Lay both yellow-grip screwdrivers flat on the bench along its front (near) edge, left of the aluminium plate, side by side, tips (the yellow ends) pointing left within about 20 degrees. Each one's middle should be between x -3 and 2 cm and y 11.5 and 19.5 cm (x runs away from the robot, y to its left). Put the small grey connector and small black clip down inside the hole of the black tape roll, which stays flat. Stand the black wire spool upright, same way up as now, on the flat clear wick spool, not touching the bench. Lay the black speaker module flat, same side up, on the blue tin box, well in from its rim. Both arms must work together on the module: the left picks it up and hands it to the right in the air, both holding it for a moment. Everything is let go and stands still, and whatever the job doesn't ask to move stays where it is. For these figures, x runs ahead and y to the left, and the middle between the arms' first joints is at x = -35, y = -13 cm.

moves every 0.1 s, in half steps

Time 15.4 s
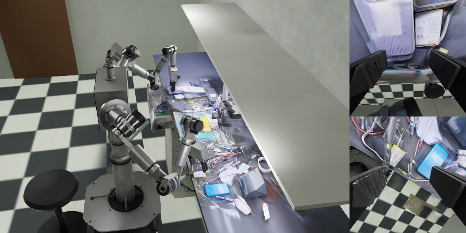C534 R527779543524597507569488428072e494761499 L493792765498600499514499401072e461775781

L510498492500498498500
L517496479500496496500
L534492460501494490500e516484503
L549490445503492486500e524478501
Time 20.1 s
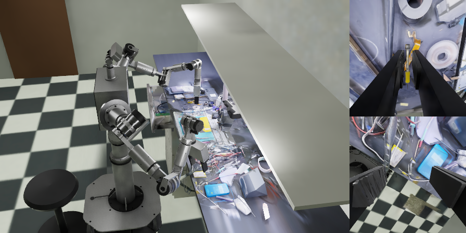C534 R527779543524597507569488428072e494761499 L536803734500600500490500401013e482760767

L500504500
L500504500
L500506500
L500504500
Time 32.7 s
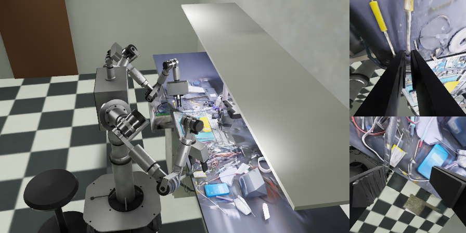C534 R527779543524597507569488428072e494761499 L506799715512598484599489502008e463784746

L493522486500466498500
L496526492500488500500
L498518496
L498510500
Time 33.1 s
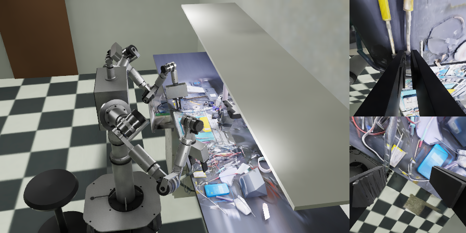C534 R527779543524597507569488428072e494761499 L505803714514598485598488513008e459787746

L500504500e499500516
L500502500e501498514
hold
hold
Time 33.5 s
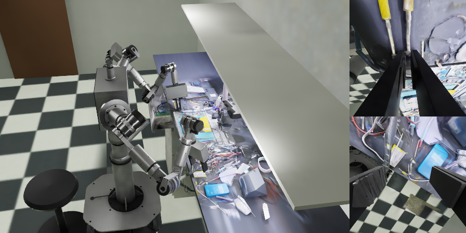C534 R527779543524597507569488428072e494761499 L505804714514598485598488513008e459787747

hold
L500500500500500500507
L500500500500500500507
hold
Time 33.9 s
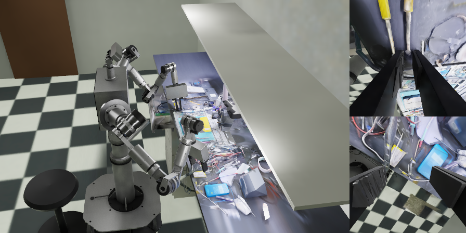C534 R527779543524597507569488428072e494761499 L505804714514598485598488513014e459787747

hold
hold
hold
L500496500
L500494500
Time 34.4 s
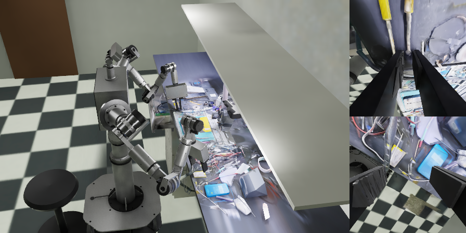C534 R527779543524597507569488428072e494761499 L505803714514598485598488513014e460786747

L500484500
L500474500
L520472505504512498500
L536474508508526500500
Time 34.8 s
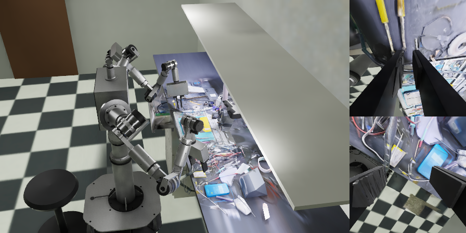C534 R527779543524597507569488428072e494761499 L507799714513598486599488506014e465782747

L561484517514542499500
L583494526518554499500e561440553
L588498532522558499500e559434551
L590496532522560497500
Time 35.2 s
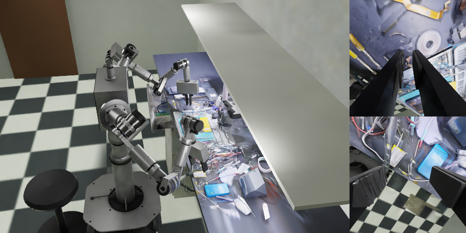C534 R527779543524597507569488428072e494761499 L522798719509599494594489469014e476772755

L592496531522560499500
L592496531524560499500
L579500526520552499500
L567502521516544499500
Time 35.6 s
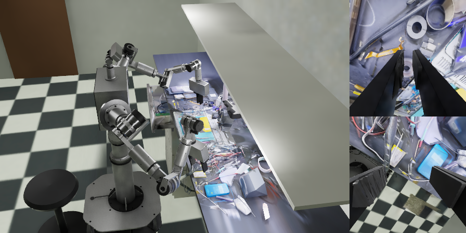C534 R527779543524597507569488428072e494761499 L541798725510599505570497429014e485758758

L541504514510526500500
L516504507504508500500
L506502502
hold
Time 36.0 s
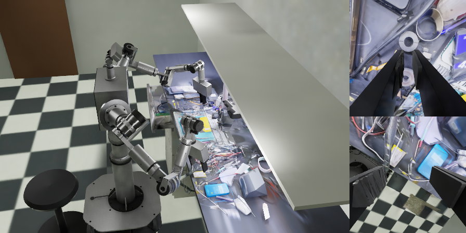C534 R527779543524597507569488428072e494761499 L547799727511599509561500421014e487755758

hold
hold
L500504500500504500522
L500506502500508500522
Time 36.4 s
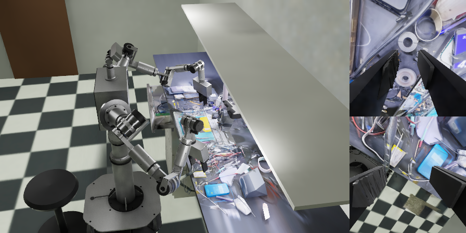C534 R527779543524597507569488428072e494761499 L547799727511599508559500419034e487755758

L502510502500508500500
L502514504500508500500
L504512504
L504512504
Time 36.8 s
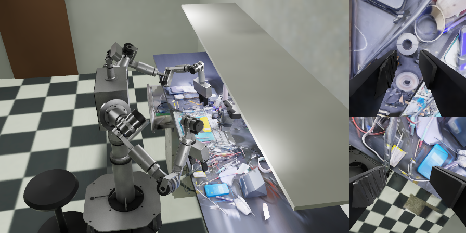C534 R527779543524597507569488428072e494761499 L548801727512599508555500417037e487755759

L506508506
L510504507
L508500506
L506500504
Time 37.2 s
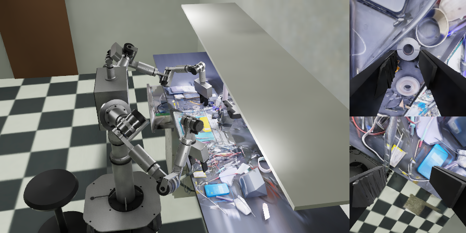C534 R527779543524597507569488428072e494761499 L549803728511599508555500417037e487755759

L504500502
hold
hold
hold
L500500500500502500490
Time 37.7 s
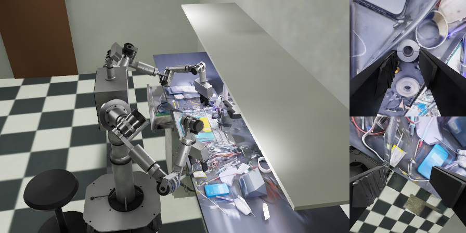C534 R527779543524597507569488428072e494761499 L549803729511599508555500416034e487755759

L500500500500502500490
hold
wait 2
L498498498500500500506
L494498496
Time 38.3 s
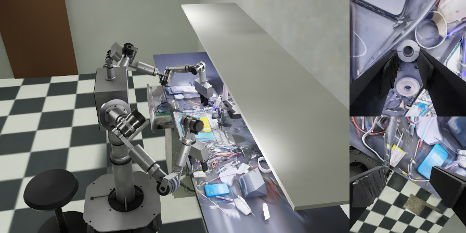C534 R527779543524597507569488428072e494761499 L549802728512599508554500416031e487755759

L488490493
L481482487
L471482479
L463484476
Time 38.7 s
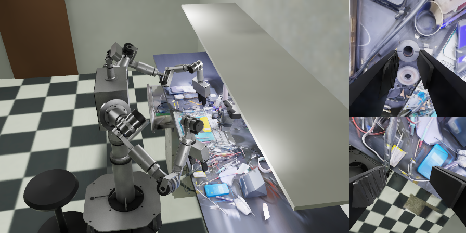C534 R527779543524597507569488428072e494761499 L545799726512599508555500416031e487755759

L454492470
L448498467
L454502470
L461506472
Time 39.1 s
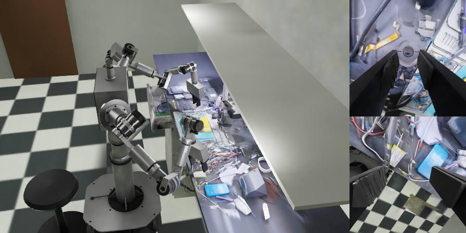C534 R527779543524597507569488428072e494761499 L535798719512599508554500416031e485760757

L475506483
L490506495
L498504498
hold
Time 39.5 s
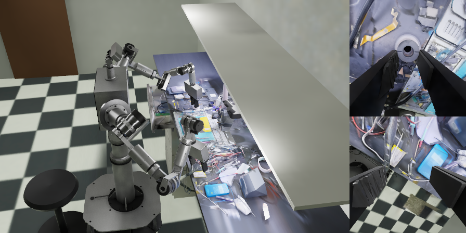C534 R527779543524597507569488428072e494761499 L532799717512599508554500416031e483762756

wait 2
L500502500
L500504502
L500504502
L500506502
L500506500
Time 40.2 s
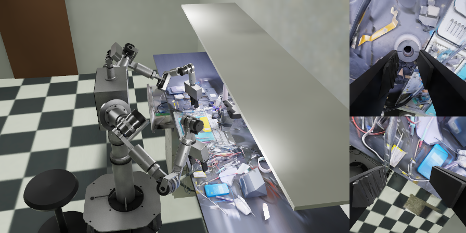C534 R527779543524597507569488428072e494761499 L532800717512599507554500416031e483762756

L500504500
L500504500
L500504500
L500506500
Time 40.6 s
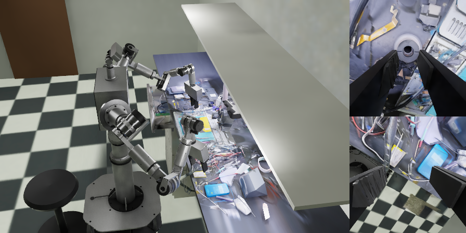C534 R527779543524597507569488428072e494761499 L532801717512599507555500416031e483763756

L500506500
L500504502
L500500500
L500500500
L500500500
hold
L500500500500500500514
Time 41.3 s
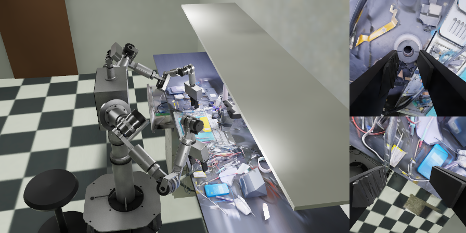C534 R527779543524597507569488428072e494761499 L532801717512599507555500416031e483763756

L500500500500500500505
L500498500500500500495
hold
hold
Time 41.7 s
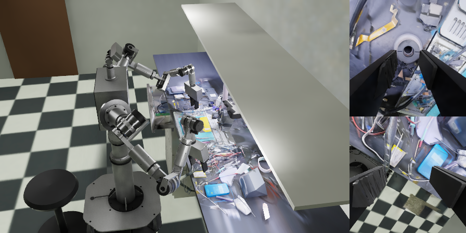C534 R527779543524597507569488428072e494761499 L532801717512599508555500416037e483763756

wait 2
L500498500
L500496500
L500484500500498500500
L502474500500496500500
L512476501496478500500
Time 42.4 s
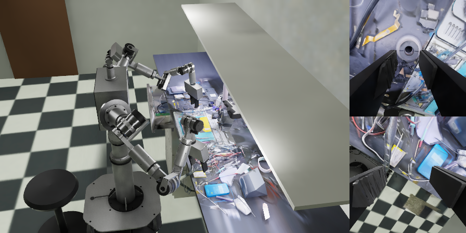C534 R527779543524597507569488428072e494761499 L532798718512599508555500417037e484761756

L518482503494460500500
L526492505494442502500
L532498506492428502500
L532500506492426502500
